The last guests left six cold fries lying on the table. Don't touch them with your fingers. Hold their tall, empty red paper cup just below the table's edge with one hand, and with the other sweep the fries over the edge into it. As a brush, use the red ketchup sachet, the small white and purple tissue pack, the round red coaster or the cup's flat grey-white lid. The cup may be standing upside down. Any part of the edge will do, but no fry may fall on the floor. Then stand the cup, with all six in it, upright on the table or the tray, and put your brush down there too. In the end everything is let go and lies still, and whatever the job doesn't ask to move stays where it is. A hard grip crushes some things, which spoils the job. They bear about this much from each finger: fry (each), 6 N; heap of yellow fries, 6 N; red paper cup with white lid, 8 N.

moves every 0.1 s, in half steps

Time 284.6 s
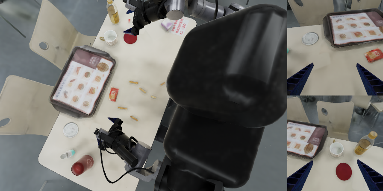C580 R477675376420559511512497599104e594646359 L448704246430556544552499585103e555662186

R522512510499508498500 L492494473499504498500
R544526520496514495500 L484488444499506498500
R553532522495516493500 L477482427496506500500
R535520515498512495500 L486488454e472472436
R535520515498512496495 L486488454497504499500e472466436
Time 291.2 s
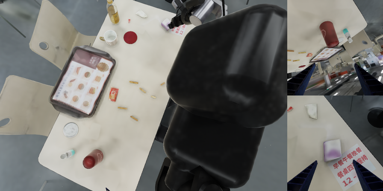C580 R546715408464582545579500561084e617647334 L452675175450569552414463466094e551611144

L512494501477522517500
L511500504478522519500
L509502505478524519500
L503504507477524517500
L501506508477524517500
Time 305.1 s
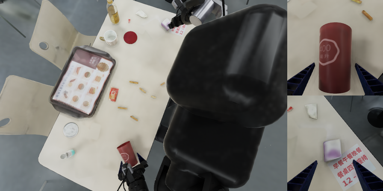C580 R546715408464582545579500561084e617647334 L483724202468571563589500546097e527612141

hold
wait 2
L500502504486500493500
L497502508472500486500
L495496519471502484500
L497496519470502482500
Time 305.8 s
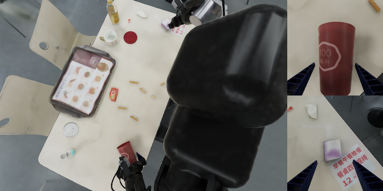C580 R546715408464582545579500561084e617647334 L482725203476585547588500547097e516608141

L496496517469502483500
L495496518469502485500e436506519
L495496519469502485500e452526519
L494496520471502484500
L494496520471502484500
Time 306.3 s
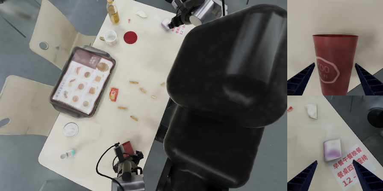C580 R546715408464582545579500561084e617647334 L482725205491598518589500547097e500612147

L493498518469502485500
L492498521469502485500
L490498517469502483500
L489498516469500483500
L489500514469500485500
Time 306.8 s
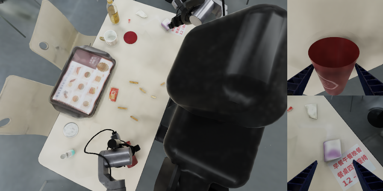C580 R546715408464582545579500561084e617647334 L481725208507599488589500546097e489631160

L490500513469500485500
L492500512471500484500
L493500510483500490500
L494500507481500491500
L498498505472500486500e455506576
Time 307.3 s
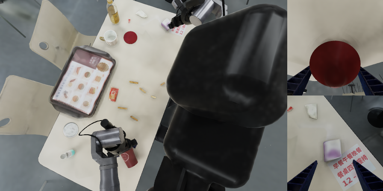C580 R546715408464582545579500561084e617647334 L480725210519592465589499546097e481641176

L496500511483500490500e458492560
L492500501493502499500
hold
hold
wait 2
R496522500500496500500
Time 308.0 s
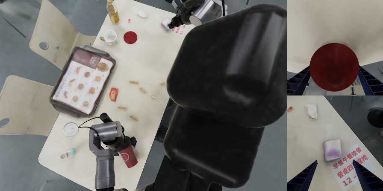C580 R546716408464582545579500562084e617647334 L479725210521589460589500546097e476639183

R491540500500494500500
R490542498497496499500
R491532500500496500500 Le479474507
R494518501 Le474468509
R496516502 L491498495
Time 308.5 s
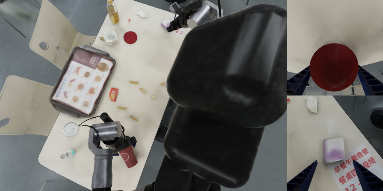C580 R545723408463582544576500565084e615649334 L479725211520589460589500545097e473636184

R492514506
R493514505
R493512505 Le480472509
R495512504500498500500 Le478470510
R495512502 L497498497
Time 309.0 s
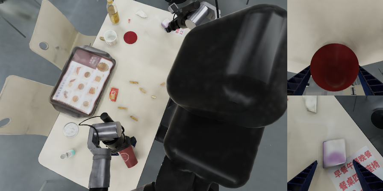C580 R543726409462582544576500565084e613651335 L479725211520589460589500545097e471634185

R495512504
R493508505
R496504502500500500495 L502500499500498500495
R498500501500500500495 L500500500500500500495e490484507
R498500501500500500495 L500500500500500500495e490486507
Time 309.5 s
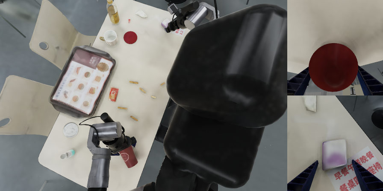C580 R543728409462582544576500565079e612651335 L479725210521589460589500546092e470632185

R498500501500500500495 L497500499500500500495
R498500501500500500495 L500500500500500500495
R500500500500500500495 L500500500500500500495
R500500500500500500495 L500500500500500500495
R500500500500500500495 L500500500500500500495
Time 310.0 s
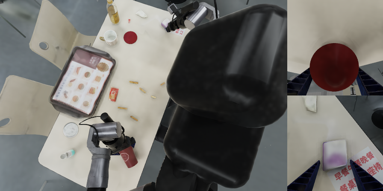C580 R543728410462582544576500565070e612651336 L479725210521589460589500546084e470632186

R500500500500500500495 L500500500500500500495
R500500500500500500495 L500500500500500500495
R500500500500500500495 L500500500500500500495
R500500500500500500495 L500500500500500500495
R500500500500500500495
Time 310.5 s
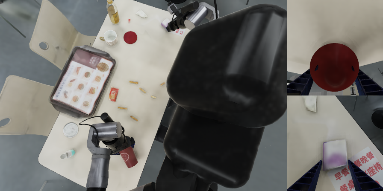C580 R543728410462582544576500565061e612651336 L479725210521589460589500546078e470631186

R500500500500500500495
R500500500500500500495
R500500500500500500495 L500500500500500500508
R500500500500500500495
R500500500500500500495
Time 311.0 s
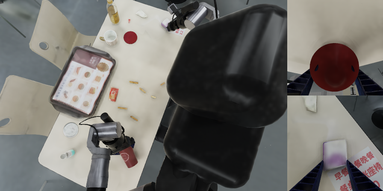C580 R543728410462582544576500565053e612651336 L479725210521589460589500546078e470631186

R500500500500500500495
R500500500500500500495
R500500500500500500495
R500500500500500500495
R500500500500500500495
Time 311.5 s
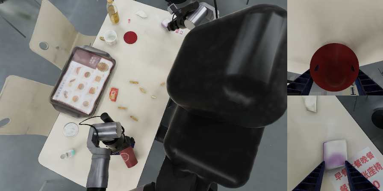C580 R543728410462582544576500565047e612651336 L479725210521589460589500546078e470631186

R500500500500500500495
R500500500500500500495
R500500500500500500508
hold
hold
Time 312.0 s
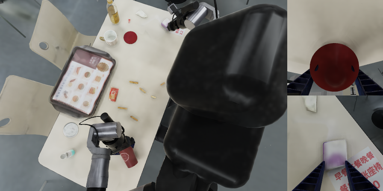C580 R543728410462582544576500565047e613651336 L479725210521589460589500546078e470630184

hold
R500468500 L499466498503500501500
R501434497500498500500 L499430498505500502500
R500438474502482499500 L496438491517500510500
R500462445501468497500 L497458484531502517500
R503486433499464498500 L501474478533502516500
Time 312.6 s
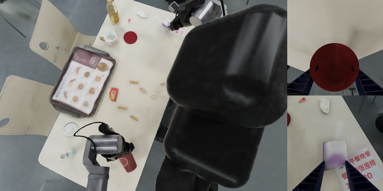C580 R543717402457582537565500576047e619644336 L478713208513596475589500546078e473617171

R501496432499464498500 L503482481533502516500
R505502432500464496500 L501486478533500516500
R503502431501462497500 L503486477533500516500
R505502430499464498500 L505488476531502517500
R505502430499464498500 L507488477531502517500
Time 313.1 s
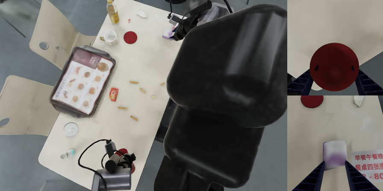C580 R543717384449583521535498594047e627634334 L477709203496600507589501546078e488595154

R503502431499464498500 L512490477532500514500
R504502429498464496500 L516490476532500512500
R504502429500464496500 L523490477531500515500
R502502429501464497500 L527492482531500515500
R502502429499464498500 L555492496535500515500
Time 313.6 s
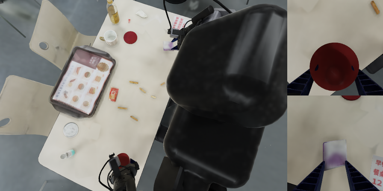C580 R544718366447585503502497600047e630626336 L478706199481593531588502547078e497580151

R504502429499464498500 L581490506542502517500e536502482
R502500440499470498500 L610492522544504516500e520516485
R502500449497476499500 L637490538549506513500e506534484
R500500454499476498500 L659484559556506513500e495556485
R501500473500486500500 L647478567553508507500e494550487
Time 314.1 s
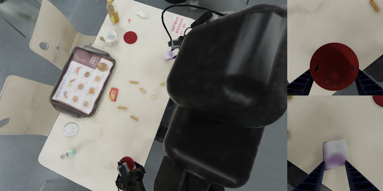C580 R545719353449586490478498597047e631622339 L484708196470587538588509547078e499583150

R500498491 L628472568548506501500e498540490
R500500496 L605472561540506498500e499532492
R501500478499488498500 L597480547533504501500e500548489
R500500461499478498500 L578496523522500506500
R500500454499476498500 L572500519518498507500
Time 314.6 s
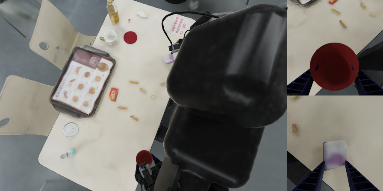C580 R545719349451586486469498595047e631620340 L504704207469573561589501545078e498593147

R499500468500486500500 L550502511511500504500
R498498470500484500500 L550502511511500504500e529544485
R498498461500478500500 L558498518517500510500e543558483
R500500454499476498500 L570500520519500509500
R499500468498484501500 L546502510511500506500
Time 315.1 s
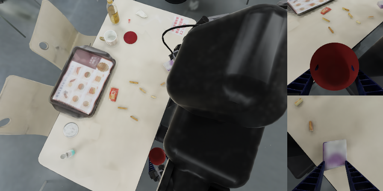C580 R546719339456587477452499587047e629620343 L520704212464560571589500546078e506611144

R496498467498484501500e491490524 L541520508509500505500
R501500458499478498500e485490531 L546538515512500508500e557564497
R499498452500474500500 L550542515513500505500e567564499
R500498454500476500500 L528556503506500504500
R500498454499476498500 L506568499
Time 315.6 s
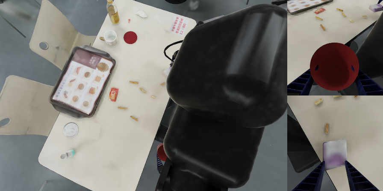C580 R547720330462587470437500578047e627619348 L530713215462553576589499546078e517624145

R498500455499476498500e480502529 L497570499
R495498469500484500500e483496525 L497546499
R498496486499494503500 L497548499e522528510
R498498495 L498562501e527540517
L500570500
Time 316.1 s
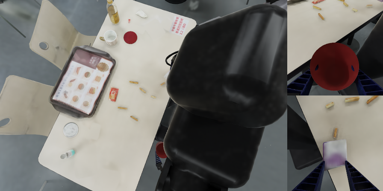C580 R547720323466587465429500570047e624619352 L529730215461552576589499546078e522636149

L500548500
Re491492515 L496548500
Re489490516 L498562501
L499570503
L497546499
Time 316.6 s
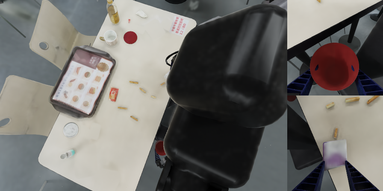C580 R547720323466587465429500570047e623618353 L529746215461552576589499546078e527648157

L492540506
L489544514
L488542518
L491528508
L489510514
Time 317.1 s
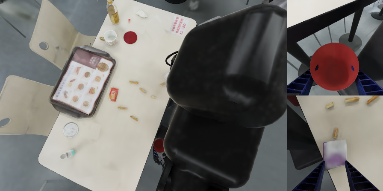C580 R547720323466587465429500570047e623618354 L527755217461553576589500545078e529654164

Re493494510 L484500518
Re494494511 L485496520
L487496515
L490498513
L490498511
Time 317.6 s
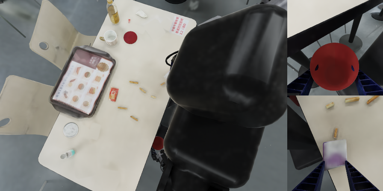C580 R547720323466587465429500570047e622617355 L524754221461552576589500545078e526654164

L491498510
L491498510
L491498510
L494500507
L496500502
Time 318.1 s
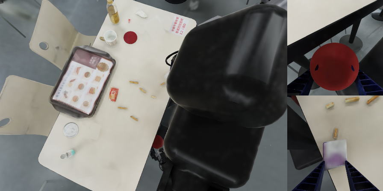C580 R547720323466587465429500570047e622617355 L523754223461552576589500545078e525654163

hold
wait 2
R501516497500500500490
R504534494500498500490
R502534495
R501528497
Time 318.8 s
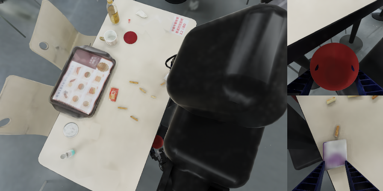C580 R547725323466587465428500569047e621622354 L523754223461552576589500545078e525654163

R484514483
R470504467e489542490
R457498451498494501490e479554492
R452498445498488501490
R463496460498490501490
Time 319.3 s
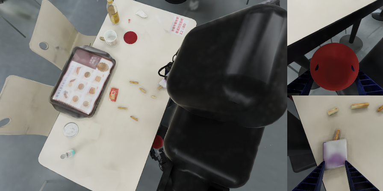C580 R539727314468587463425500566047e617634351 L522754223461552576589500545078e525654163

R463496460500488500490
R455498452500486500490
R458496453498488501490
R460498454498484501490
R458500449500480500490
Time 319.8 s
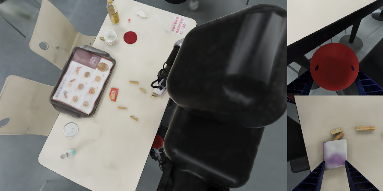C580 R529727303474588460417501556047e606646350 L522754223461552576589500545078e525654163

R465498459501484502490
R466498456498480501490
R462502447500470500490
R469498459501478502490
R476498456500480500490
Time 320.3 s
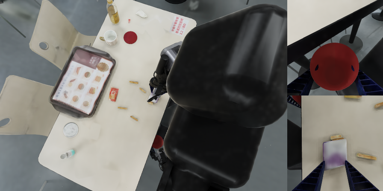C580 R521726292480587456408499540047e592655348 L522754223461552576589500545078e525654163

R473502444499474498490
R473498448498478501490
R482500449500478500490
R484500437500474500490
R484498444498480501490
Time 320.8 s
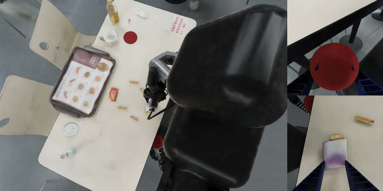C580 R515726278491587452402500519047e576662343 L522754223461552576589500545078e525654163

R489500446500482500490
R492500436500478500490e437512475
R492498442500480500490e444506481
R498500444500480500490
R501500438500480500490
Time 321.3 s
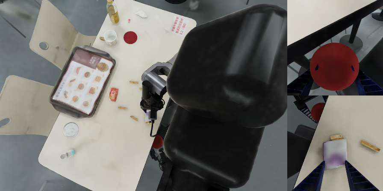C580 R513726262500587451400500500047e562665337 L522754223461552576589500545078e525654163

R501500443500482500490
R502500471500490500490
R503500477500492500490e471494499
R503500472500490500490e464492498
R504500474500490500490
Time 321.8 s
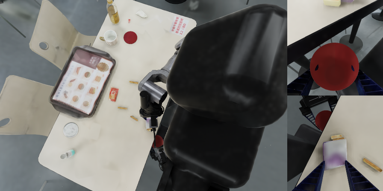C580 R513727253504587452400500490047e554665333 L522754223461552576589500545078e525654163

R505500476499492498490
R505500481499494498490
R502500484500496500490
R503498486500496500490e475492502
R503498486500494500490e472490506
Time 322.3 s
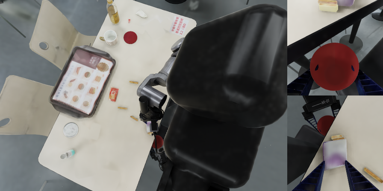C580 R514726249507587451401500487047e551664331 L522754223461552576589500545078e525654163

R502500490501494502490
R503500488
R502498490
R500498496e489496500
Re490496502
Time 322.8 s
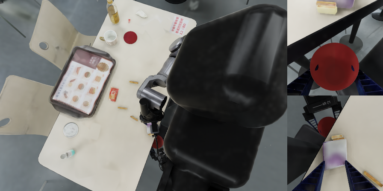C580 R514726247507587452401499484047e548664331 L522754223461552576589500545078e525654163

hold
hold
hold
L494500487
L489500474
R504500485 L493502479
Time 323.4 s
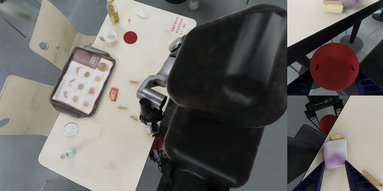C580 R514726247507587452401500484047e548663331 L521754221461552576589500546078e525654163

R508500473 L499502492
R511500465e481498482
R512502468e480496485
R510500467
R509500466
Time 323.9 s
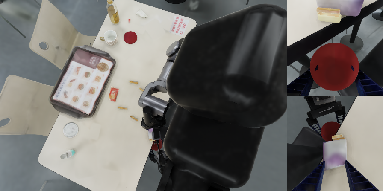C580 R517727239507587452401500484047e545664326 L521754220461552576589500545078e525654163

R510498467
R511500469
R512500467e480496480
R512500467e476494480
R494482485
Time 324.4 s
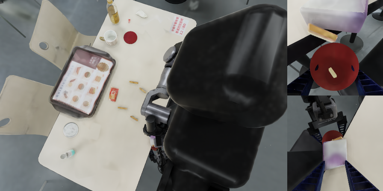C580 R519726231508587452401500484047e542663321 L521754220461552576589500545078e525654163

R481464502
R473466534500504500490
R475478557500508500490
R476488569501510502490e499482564
R486488537e494484542
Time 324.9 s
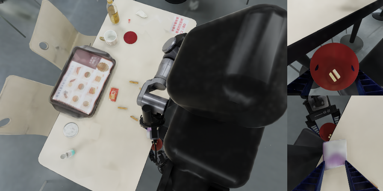C580 R514721242506588452401501489047e541660330 L521754220461552576589500545078e525654163

R487492541499506503490
R489492555498510501490
R487496569500512500490
R492494536498506501490
R493498540498506501490
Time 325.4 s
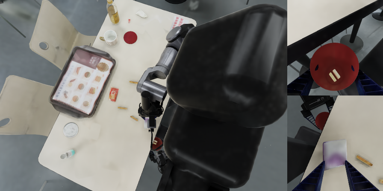C580 R511720255502587452400500497047e545657341 L521754220461552576589500545078e525654163

R492496556498510501490
R488500573500514500490
R494496537500506500490
R493498540500506500490
R491496554498510501490
